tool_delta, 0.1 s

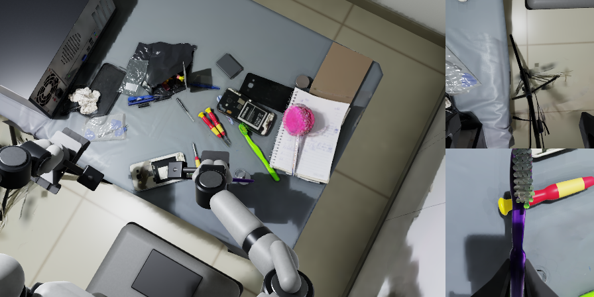R -32 1375 222, 1 100 0, 5 0 100, 10. L -364 1246 230, 0 100 -2, -51 -2 -86, 89. Camera 1438, -1 98 21, 100 1 0

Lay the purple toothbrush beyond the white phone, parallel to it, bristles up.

R565525502500500486490 L500500500500500500499
